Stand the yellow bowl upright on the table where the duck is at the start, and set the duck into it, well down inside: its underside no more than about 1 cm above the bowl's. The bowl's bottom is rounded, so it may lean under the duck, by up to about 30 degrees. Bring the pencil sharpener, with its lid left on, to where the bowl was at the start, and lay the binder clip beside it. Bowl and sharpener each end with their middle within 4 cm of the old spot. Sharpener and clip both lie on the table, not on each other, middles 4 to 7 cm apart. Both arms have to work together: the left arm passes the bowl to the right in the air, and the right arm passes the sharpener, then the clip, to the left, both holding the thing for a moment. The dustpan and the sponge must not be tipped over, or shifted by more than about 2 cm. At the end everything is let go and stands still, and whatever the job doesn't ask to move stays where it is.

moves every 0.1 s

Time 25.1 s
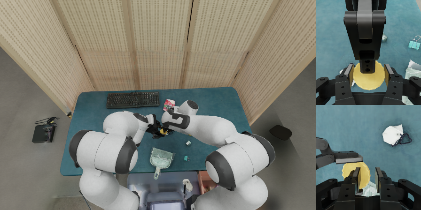C555 R515763380463593498593537506015e565632294 L511763379574567505506500400044e456632300

R500499500500500500478
R501499500500500500493
R501499500500501500494
R501499500500501500494
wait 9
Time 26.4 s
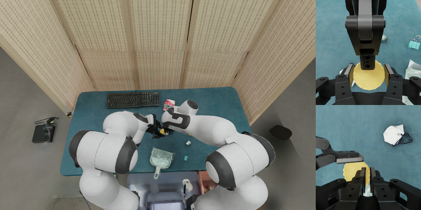C555 R515763380463593498593537506006e565632294 L510763379574567505506500400044e456632300

L500500501500500500521
L500500500500500500521
L500500500500500500521
L500501500500500500516
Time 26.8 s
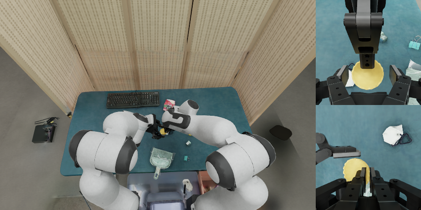C555 R516762380462593498592538505006e565632293 L510763379574567505506500400063e456632300

hold
R498502498
R498502497
R498502497
R498502497
R498501498
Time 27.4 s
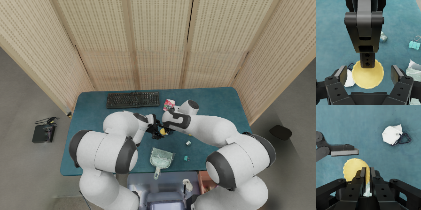C555 R516762380462593498593538505006e565632293 L510763379574567505506500400065e456632300

hold
hold
R510501501
R520502501
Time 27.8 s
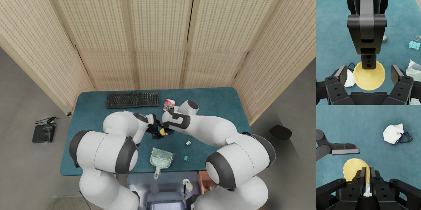C555 R516763379462593498593538505006e565632293 L510763379574567505506500400065e456632300

R535503502
R547503502
R553502502
R555501500 L500500500500499500500
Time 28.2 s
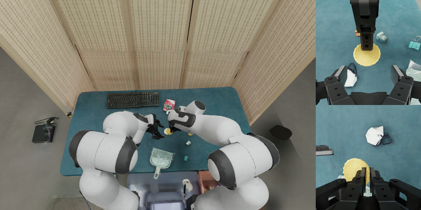C555 R527764381463593499593537504006e567632293 L511763379574567505506500400065e456632300

R553500499 L500500500500498500500
R551500498 L499500499500497500500
R551500498 L499499499500495501500
R552500497499497500494 L498498499500493502500
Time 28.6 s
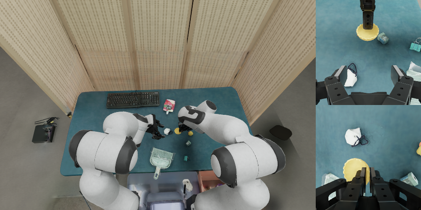C555 R542765382463593500593537503006e570632293 L510763380574566507510499401065e456632300

R551501497499497500494 L498497499500492502500
R552501497499497500494 L500495498500492502500
R552501498499497500494 L500493497500491502500
R551502498499497500494 L500492497500491502500
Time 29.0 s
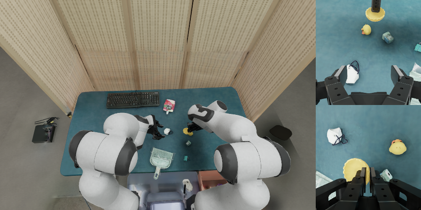C555 R557766383463593500593537503006e573632293 L510764380573567512518499402065e456632299

R551504499499497500494 L500492496500491502500
R551506501499497500494 L499491496500491502500
R551508502498497500494 L499491496500491502500
R550516504498497500494 L499491496500490502500
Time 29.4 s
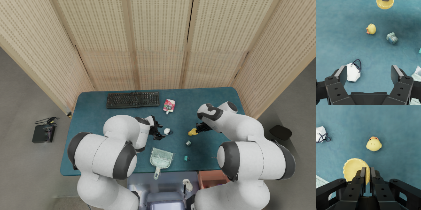C555 R571766382463593501593537504006e576632294 L510763380571568519526500403065e456631296

R548524506498497500494 L500491496499490502500
R547531508498497500494 L500491496499491502500
R538541508497497500494 L500491496499491502500
R530545509497497500494 L500491497499490501500
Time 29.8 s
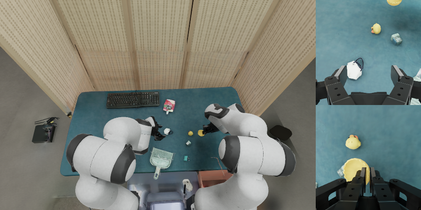C555 R582772381463593500593537504006e579634298 L509763380568569525534500406065e456631294

R522545510498497501494 L500491497499491501500
R516539512 L500492497499493501500
R512534513 L500492497499493501500
R510529513 L500491497499492501500
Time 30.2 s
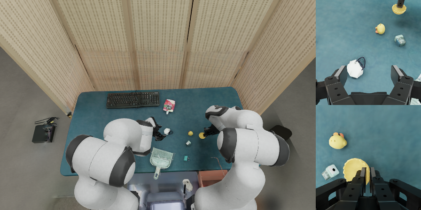C555 R585781381463593497593537505006e580637307 L509762380566569529540500408065e455631292

R508525512 L500491497499492501500
R507522512 L501491496499493501500
R506519511 L501492496500495501500
R506518511 L500491497500494501500
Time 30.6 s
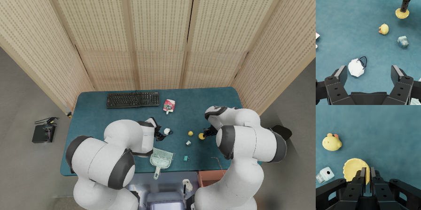C555 R586785381463593497593537505006e580639310 L509762380564570532545500411065e455630291

R506519511 L500491497500493501500
R507520510 L499491497500492501500
R507519510 L500491496500492501500
R507518510 L500491496500493501500
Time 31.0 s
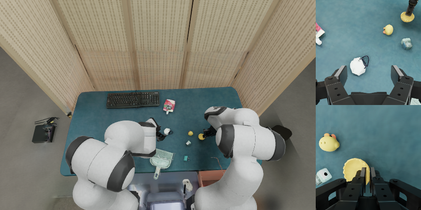C555 R586787381463593497593537505006e580640311 L509761380561570537552499415065e456630290

R507516511 L500491497500495501500
R506514511 L500492497
R506512511 L500492498
R506511510 L500493498
